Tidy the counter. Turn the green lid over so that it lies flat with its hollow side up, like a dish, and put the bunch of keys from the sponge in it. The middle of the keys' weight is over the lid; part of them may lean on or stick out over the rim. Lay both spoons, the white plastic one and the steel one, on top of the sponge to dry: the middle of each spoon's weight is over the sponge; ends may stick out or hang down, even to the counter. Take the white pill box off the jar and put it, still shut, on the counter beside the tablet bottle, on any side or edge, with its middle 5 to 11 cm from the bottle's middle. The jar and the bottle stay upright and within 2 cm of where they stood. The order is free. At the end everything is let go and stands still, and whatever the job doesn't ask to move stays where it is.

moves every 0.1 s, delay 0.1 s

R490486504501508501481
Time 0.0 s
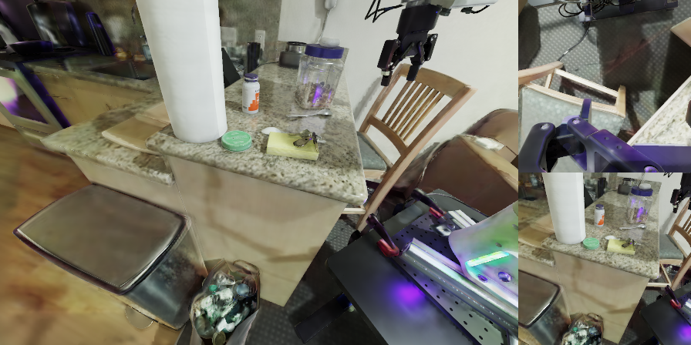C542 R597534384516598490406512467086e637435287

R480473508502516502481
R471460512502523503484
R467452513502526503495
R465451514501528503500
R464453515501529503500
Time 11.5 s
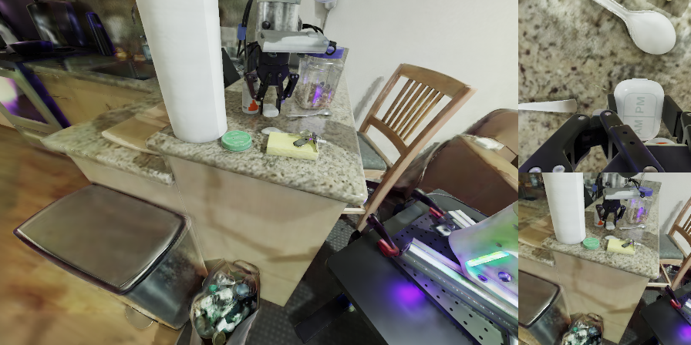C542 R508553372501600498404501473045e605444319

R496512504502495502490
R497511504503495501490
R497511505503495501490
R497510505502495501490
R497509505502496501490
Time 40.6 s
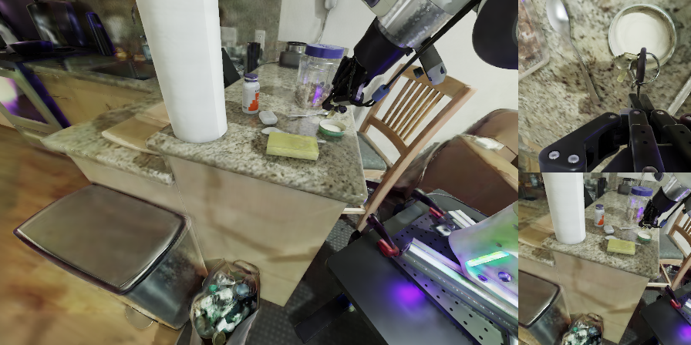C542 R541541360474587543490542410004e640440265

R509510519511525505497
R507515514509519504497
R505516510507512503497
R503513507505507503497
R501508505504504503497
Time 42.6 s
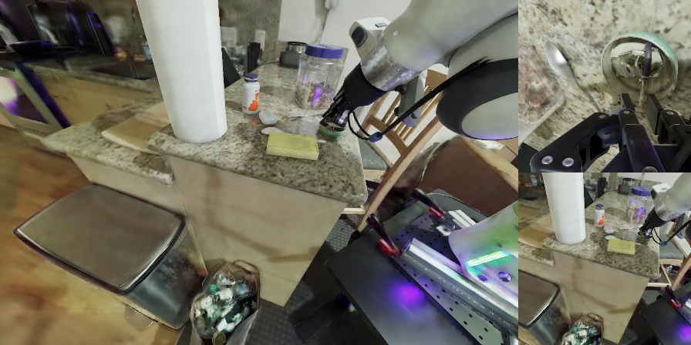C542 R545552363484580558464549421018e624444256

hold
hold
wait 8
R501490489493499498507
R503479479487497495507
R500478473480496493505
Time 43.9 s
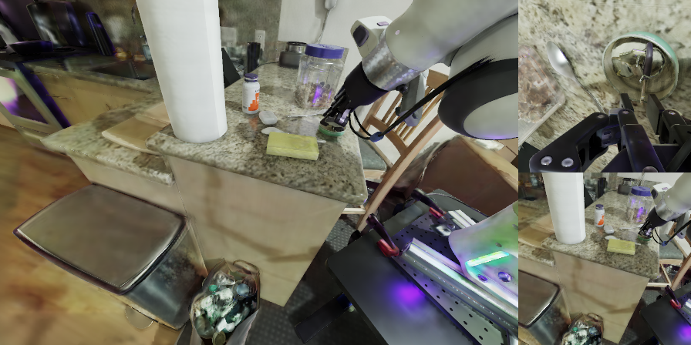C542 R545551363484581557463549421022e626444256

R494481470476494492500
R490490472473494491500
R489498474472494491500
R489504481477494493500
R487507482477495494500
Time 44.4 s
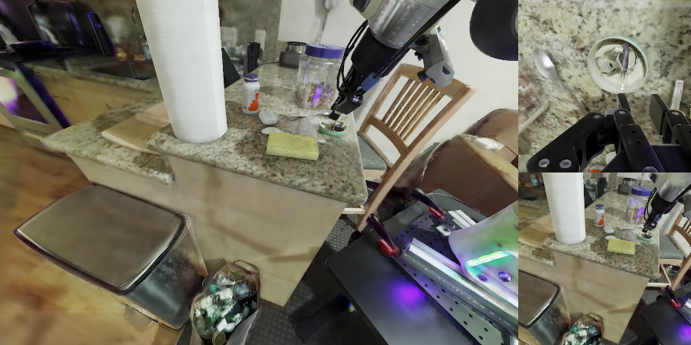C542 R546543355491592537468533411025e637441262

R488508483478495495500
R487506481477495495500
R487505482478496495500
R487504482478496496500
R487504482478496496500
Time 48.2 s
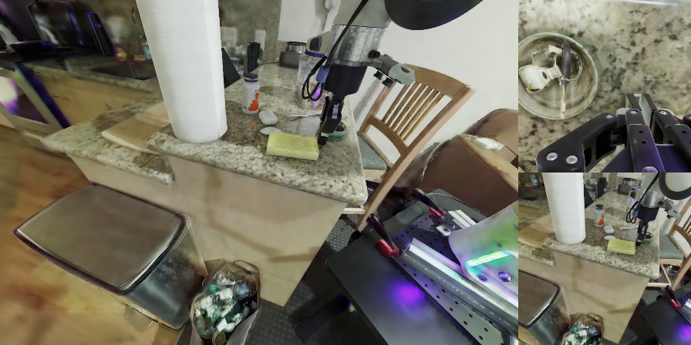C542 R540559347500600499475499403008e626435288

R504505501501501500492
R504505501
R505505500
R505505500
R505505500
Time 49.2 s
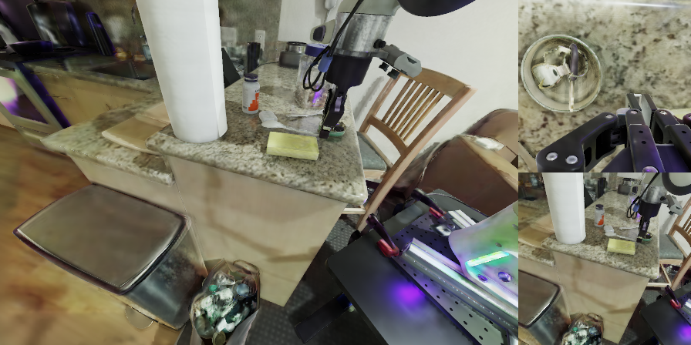C542 R541554348500600502473502404008e628435284

R501483496497499500492
R500489496497499500492
R499494496497498500492
R499498497
R499501497
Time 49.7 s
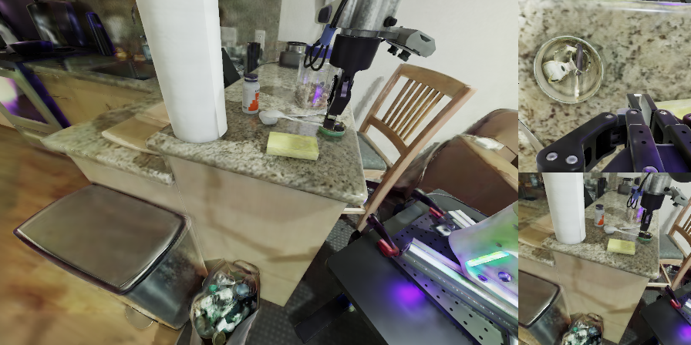C542 R541548347500600501473501404008e630435281

R499502498
R499502499
R499502500
R499502500
R499502501
R499502501
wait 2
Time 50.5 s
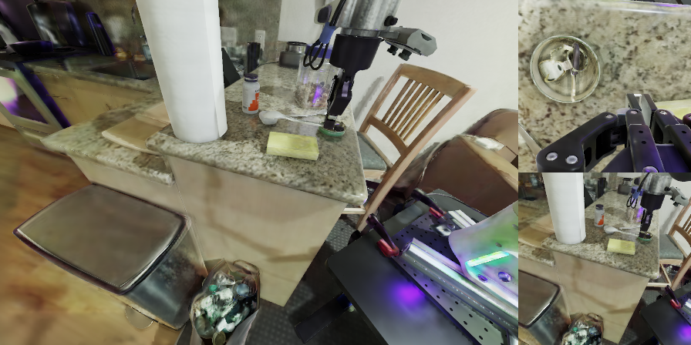C542 R541548347500600500474500403008e630435281

hold
hold
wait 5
R497500494500509500492
R493499488500517500492
R489498482500524500492
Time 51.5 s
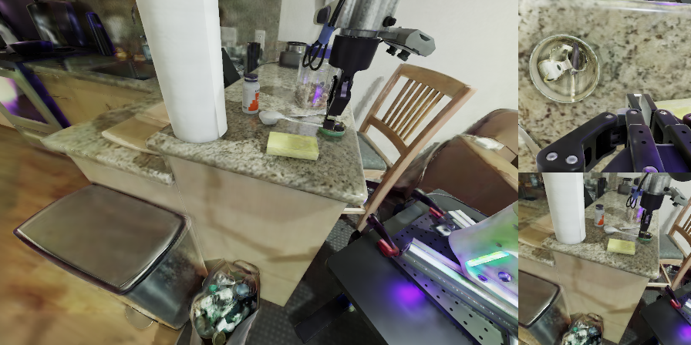C542 R541548347500600500472500404008e630435281

R486498477500527500492
R486498475501529500492
R487497476501530499492
R488497476501531499492
R489496477501531500492
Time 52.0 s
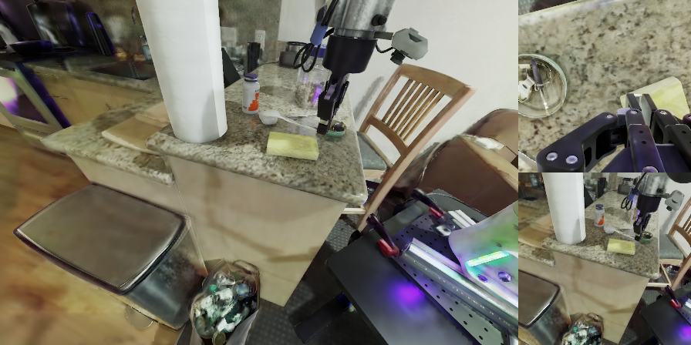C542 R535548339500600500444500417008e629435280

R490496478500531500492
R491496479500531499492
R492495480501532499492
R493495480501532499492
R493495479501532499492
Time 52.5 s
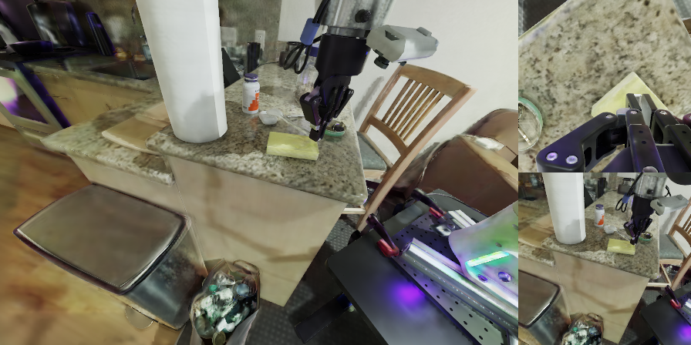C542 R530547331499600499419499442008e628436278

R494495479501531498492
R494495480501531498492
R494495480500531498492
R495496480500532498492
R495496480500532498492
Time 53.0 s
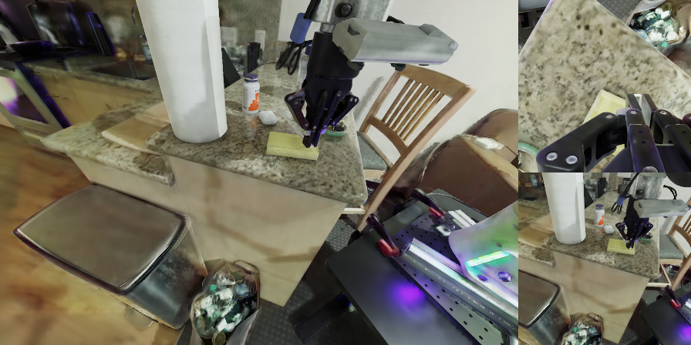C542 R524546323498600499404498473008e627436276

R495501480500531498492
R496505482501528498492
R499507486501524498492
R501509492501517498492
R501510497500512499492
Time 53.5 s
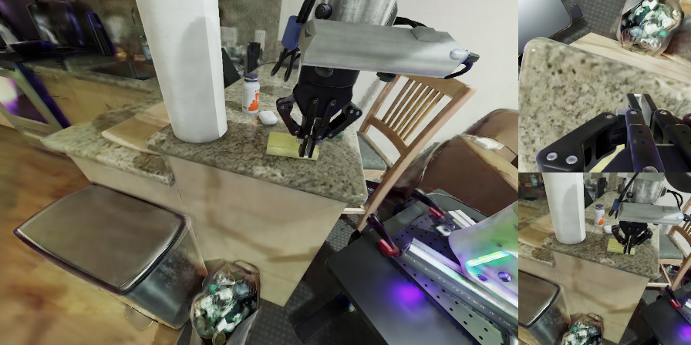C542 R522547316499600500400499504008e626437275

R501511501500509499492
R501513501500508499492
R501512501500506500492
R501512501501505500492
R502512502501505500492
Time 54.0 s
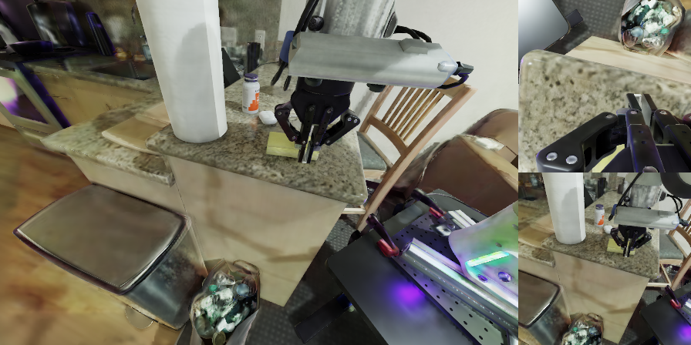C542 R521550315500600499401500510008e624437276

R503512502502505499492
R504511502502504499492
R504509502502504499514
R504508503502503499512
R504507504502503499512
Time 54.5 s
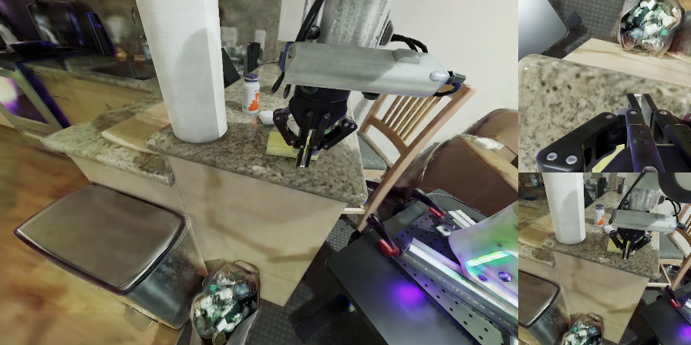C542 R521552315500600498401500511013e623437277

R504506504503503499500
R504506504503503499500
R504505503503503499500
R503503503
R502501502
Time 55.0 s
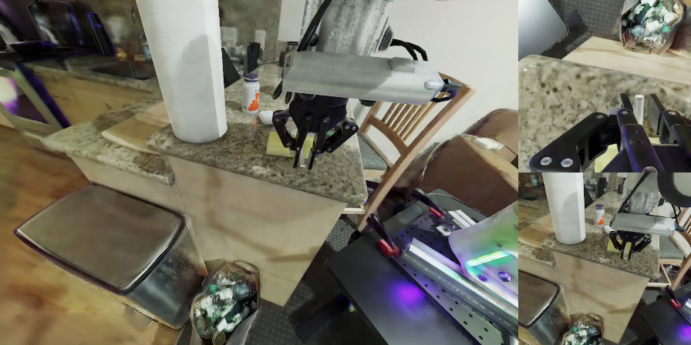C542 R521553315500600499401500514020e623437277

R501499502
R501498501
R501498501
hold
hold
hold
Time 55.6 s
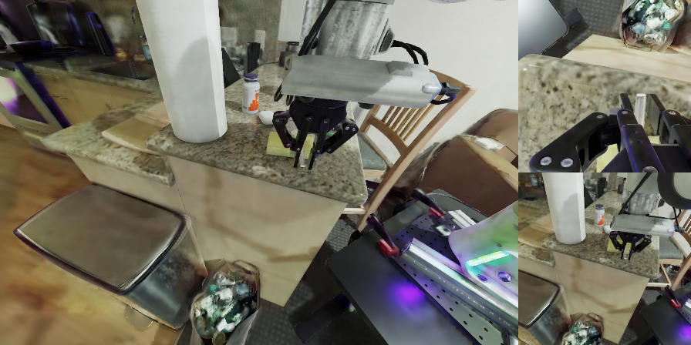C542 R522553316500600500401500515020e623437276

hold
hold
hold
hold
hold
R502483507500505500512
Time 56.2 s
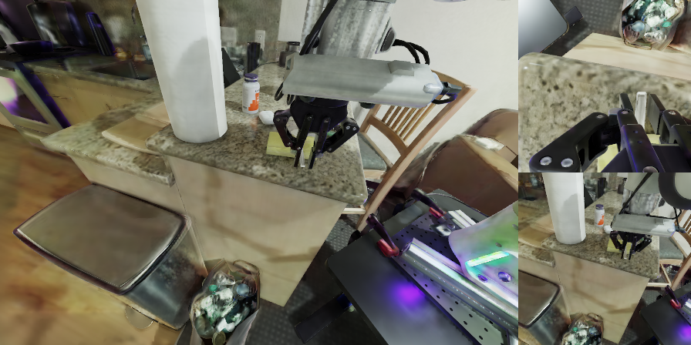C542 R522553316500600501401500515020e623437275

R503465516501510500512
R506466529502516500509
R507472537502519499500
R507485534502517499500
R508493537501518498500
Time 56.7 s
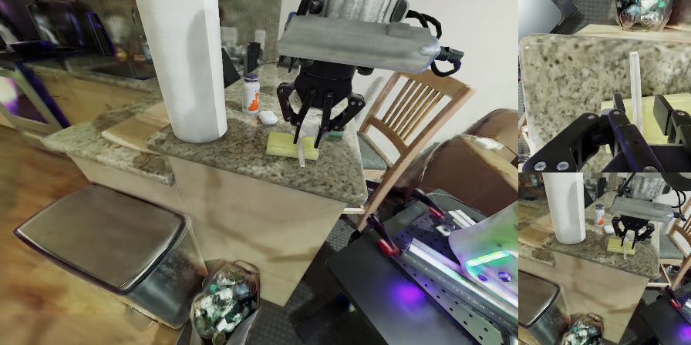C542 R523546325500600505404499529032e624438272

R508497540501519497500
R505497536501517497500
R504498537500517497500
R502499537500518497500
R501500533499517498500
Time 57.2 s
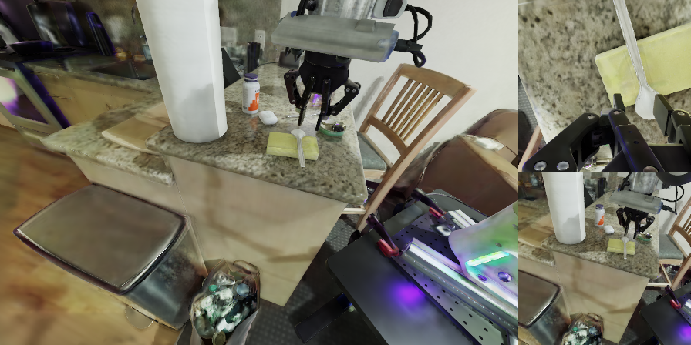C542 R528544340503599510413498549032e622438275

R501500535499517498500
R501500538499518497500
R499500534499517498500
R499500536498518498500
R499500538498519498500
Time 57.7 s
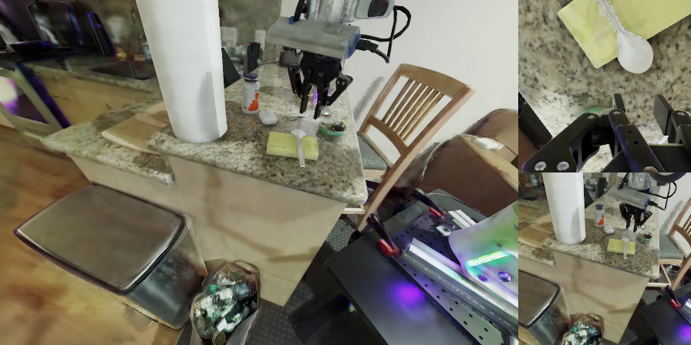C542 R531544355508599513426497568032e618437283

R499500535497517498500
R498501537497517498500
R498501536497517498500
R497501534497517499500
R494501523496512500500
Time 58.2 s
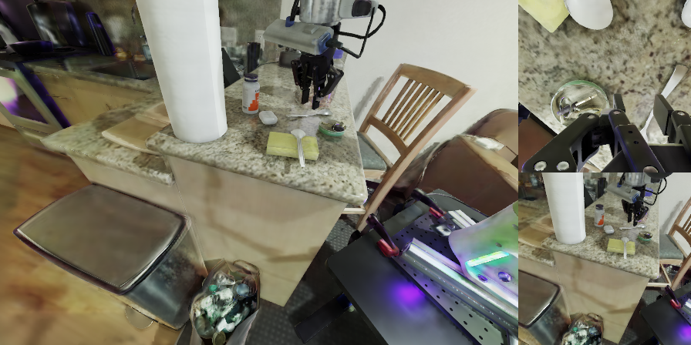C542 R535544370515598514443497582032e617436296

R494501519496510500500
R495501516496509499500
R496501516497509499500
R496501515497508499500
R497502513496506500500
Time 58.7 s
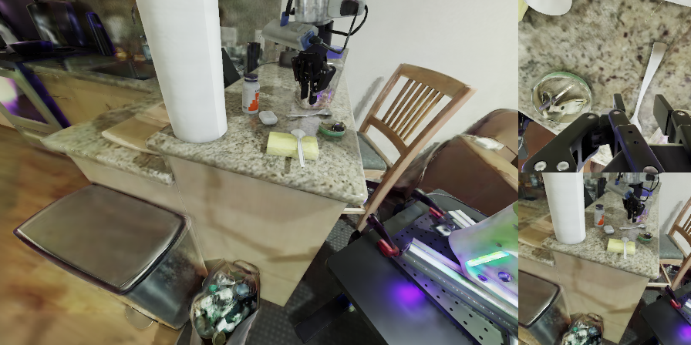C542 R535544378518598512454497589032e618437307

R497503511496506500500
R497503510497505500500
R497502510497505499500
R497502509497505499500
R496503506497503499500
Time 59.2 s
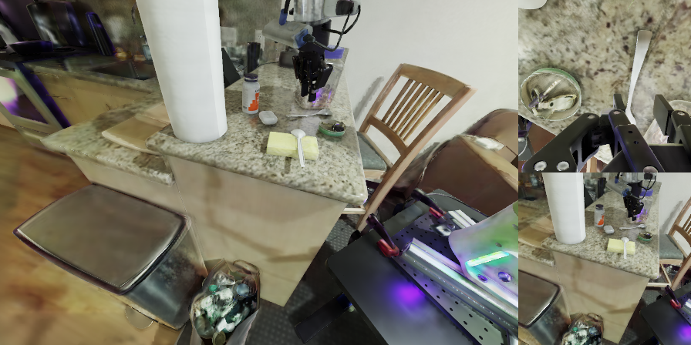C542 R536544382519598511460497591032e618438313

R495503503497502500500
R494504501497501500500
R495503499497501500500
R495503499
R495503499
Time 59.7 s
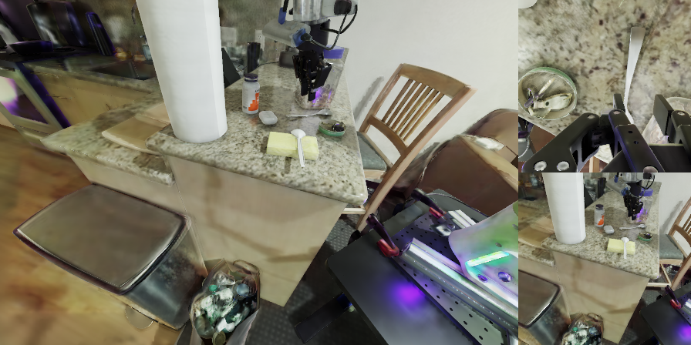C542 R536544384519598510462498592032e619439315

R495503500
R497503500
R498502500
hold
hold
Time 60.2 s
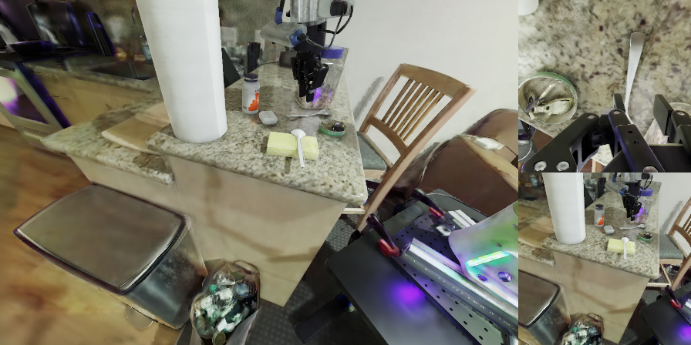C542 R535545384519598507462500593032e618440318

hold
R501498500
R501498500
R502499500
R502499500
R502499500
R502499500
R502514500
R503529501501502499500
R503534500
R499537499
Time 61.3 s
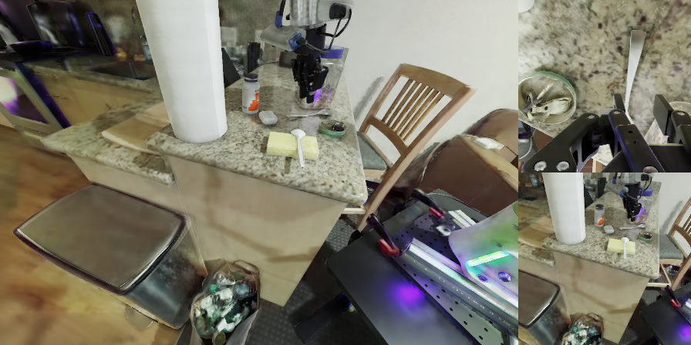C542 R536547384521597508463500593032e618440319

R496535499499501503500
R494528500499501503500
R494522500499501503500
R494517500499501503500
R493514500500500503500
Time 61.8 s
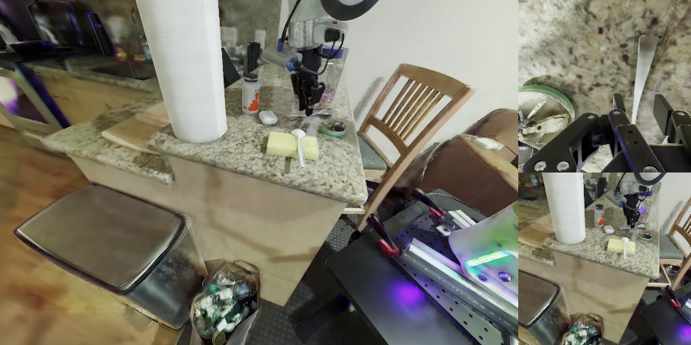C542 R537556384522597507465501594032e618442324

R493512500500500503500
R493511499500500503500
R494510499500500503500
R494510499500499503500
R494510500500499503468
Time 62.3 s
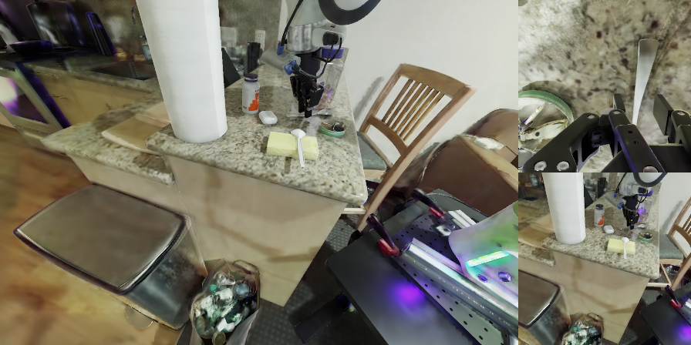C542 R537557384522597507466501594032e617443325

R495509500500499503468
R496508499499500502471
R498505499499500502481
R499505499499500501491
R499504499499500501492
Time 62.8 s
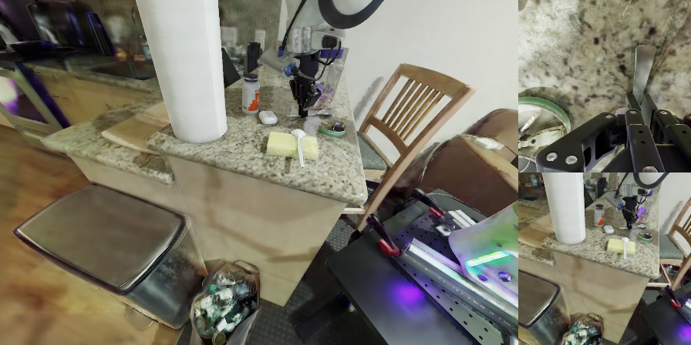C542 R536558384520598508465500594009e617443325

R500504498499500501492
R500504498
R500504498
R500504498
R500504498
R498483492
R495462485
R495462485
R498464489
R504473494500498497492
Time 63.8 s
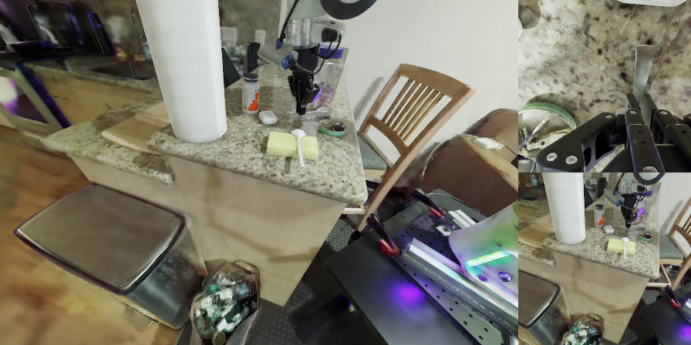C542 R533554382517598507467499594009e617442323

R507481496499498497492
R506488498499498498492
R504493499
R503497500
hold
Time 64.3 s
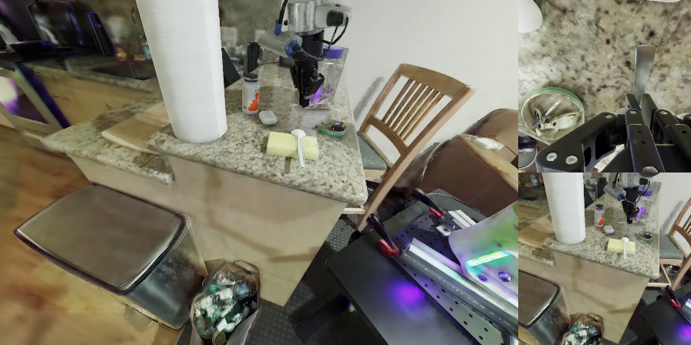C542 R534548381519598508465499594009e617440318

hold
hold
hold
R499502499
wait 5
R495481489500493500492
R490460479500486500492
R486441469500479500492
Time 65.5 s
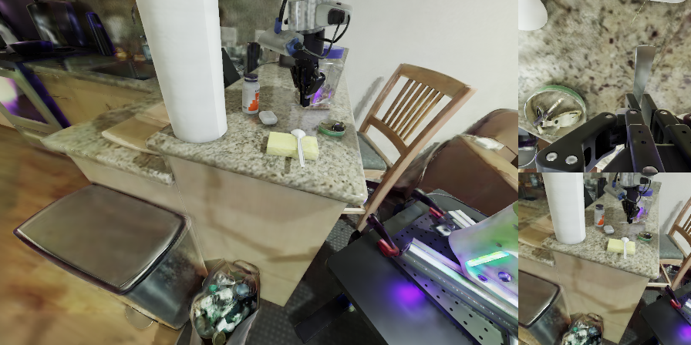C542 R533547379519598507462501592009e617439316

R486428464502476499492
R486428458504474499492
R486433453505473498492
R487448453504476498492
R487461455504478499492
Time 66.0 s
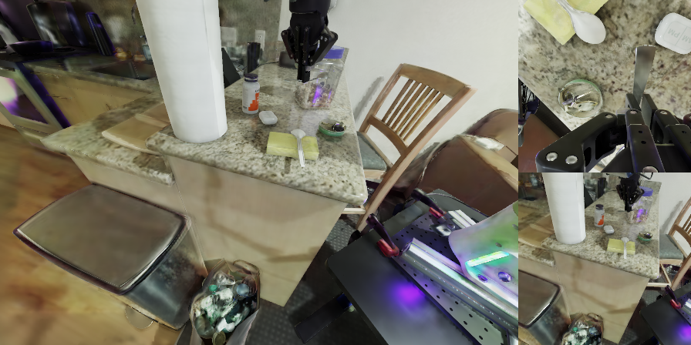C542 R525526364515598511436501577009e617436297

R487471459503481499492
R493481473502486499492
R492490473501487499492
R490496470501486500492
R487501464500484500492
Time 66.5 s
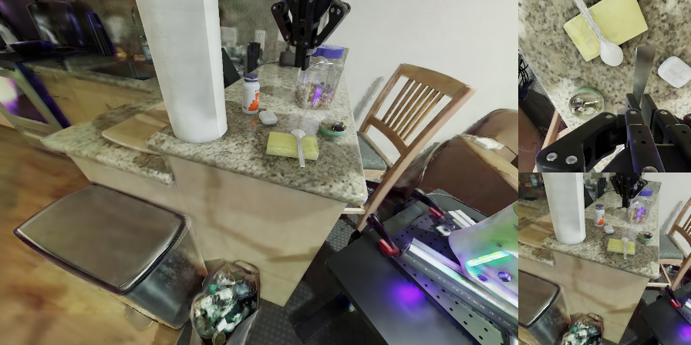C542 R520519349513598516421501561009e618436285

R491501472501488500492
R490509475502487501492
R489517476503484501492
R488521478502484502492
R490530480502483502492
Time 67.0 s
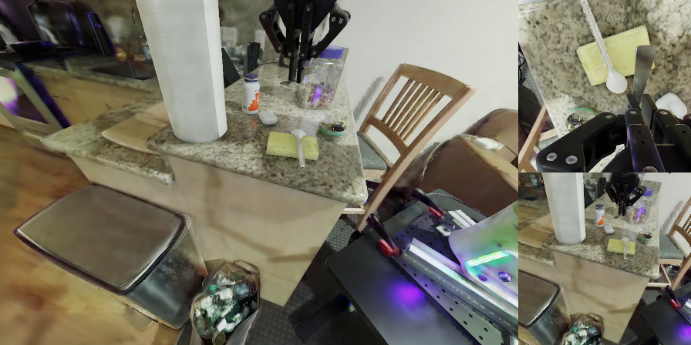C542 R515522336511598516411502546009e619437282

R491535484502482502492
R491540487502482502492
R493543492502483502492
R493542496502485502492
R494537500502488502492
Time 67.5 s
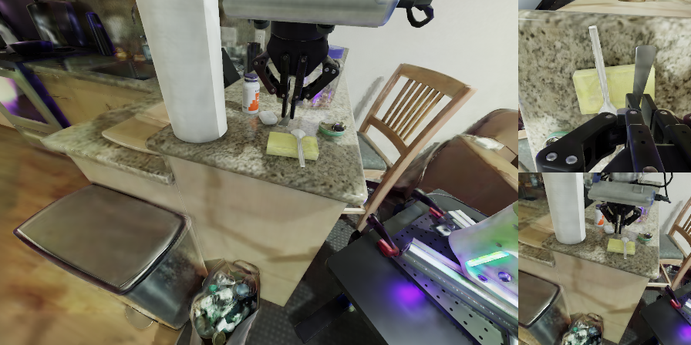C542 R513536329507598518404502527009e619437282

R493531501502490501492
R493525501501491501492
R492517501501493502492
R492514502501495502492
R492511503502497502492
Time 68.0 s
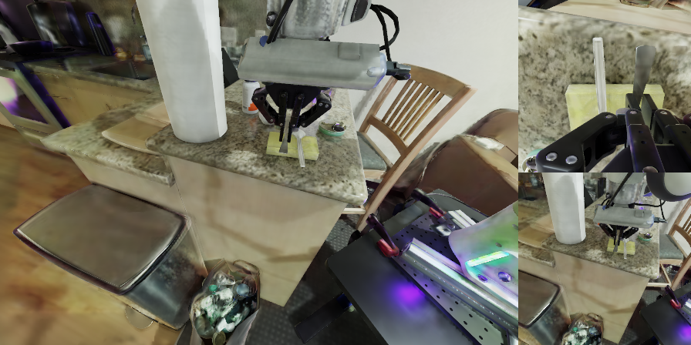C542 R514547328506598519402502517009e617436287

R493510504502498502492
R493510504502499503492
R493508504502500503492
R493507503502500503492
R493507503502501502492
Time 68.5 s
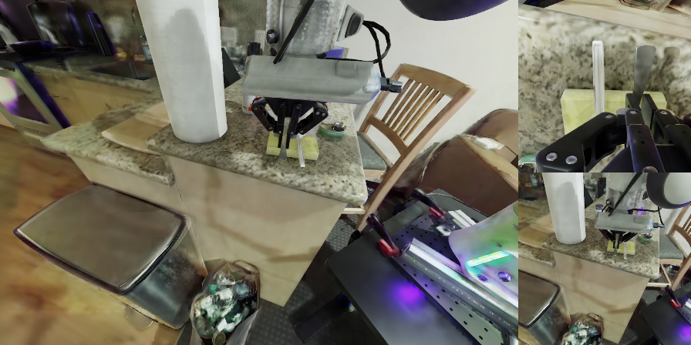C542 R513551328505598519401502514009e616436290

R494506503502501502492
R493505503502501503492
R493503503502501503514
R493502503502501503511
R494501503502501503511
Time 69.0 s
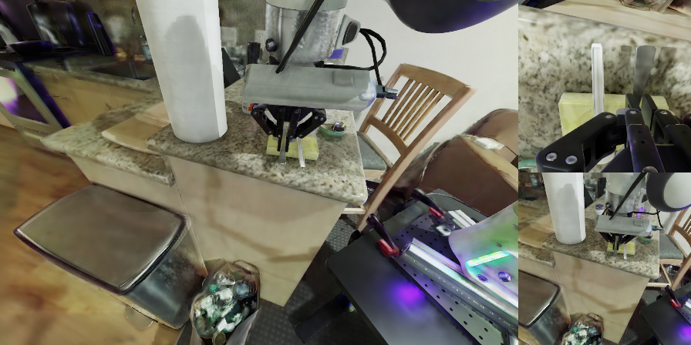C542 R513553328505598519401503514013e616437292

R494500503502501503500
R494500503502501502500
R496501502
R497501501
R498500500
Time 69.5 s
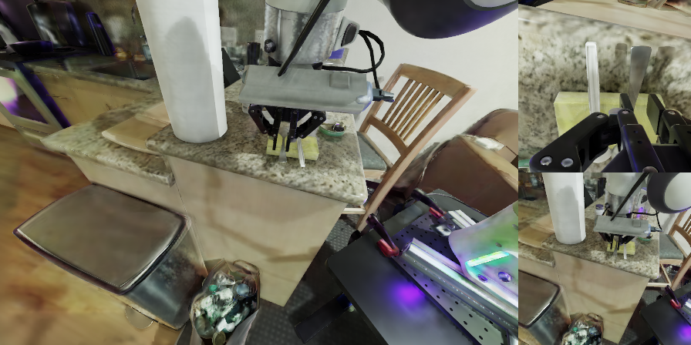C542 R512553329504598520401501514020e615437293

hold
hold
hold
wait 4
R499480500500500500540
R499462500500500500540
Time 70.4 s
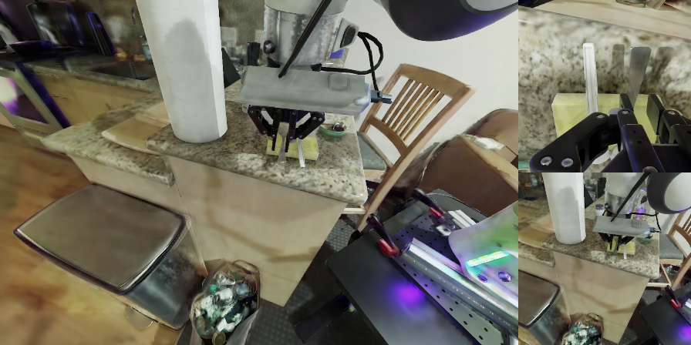C542 R512553329503598520401500515021e616437292

R501444500498500500540
R505433500497499499540
R506428498496498499540
R507428496495497500536
R507429494494497500527
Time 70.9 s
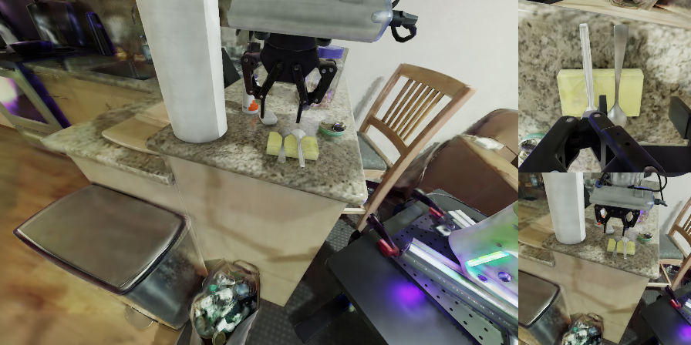C542 R510535330502599517401499517064e619436284

R507431494493497500517
R507451493494497500508
R506471492495497499500
R506488492496497499500
R506496491496497498500
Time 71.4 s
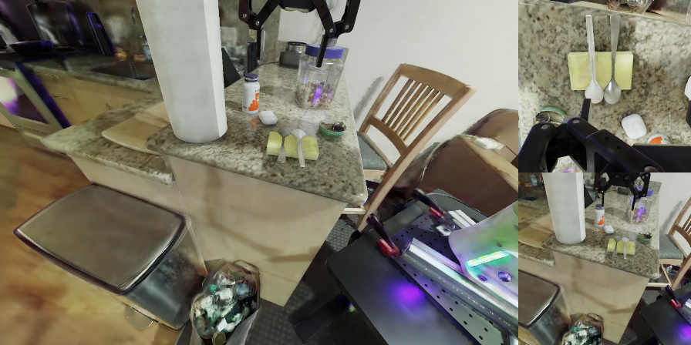C542 R510516331501599514401498517086e622437279

R506497492496497499500
R505497492496497499500
R504496494497498499500
R503496497
R502497498
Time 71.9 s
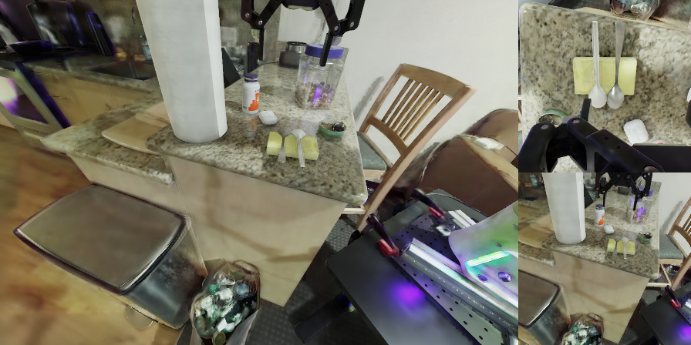C542 R511516329502599510401500515086e622437279

hold
hold
hold
hold
hold
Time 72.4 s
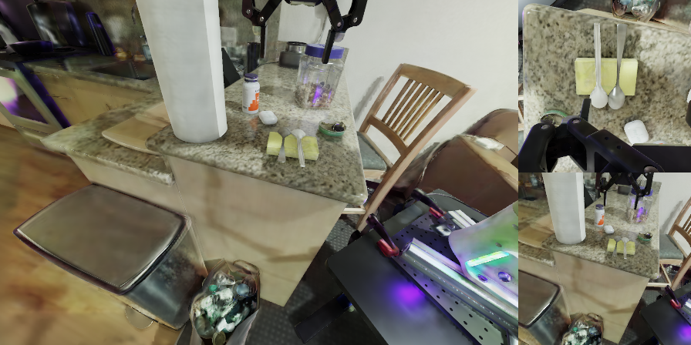C542 R512515328502599510401500515086e622437278

hold
hold
hold
hold
hold
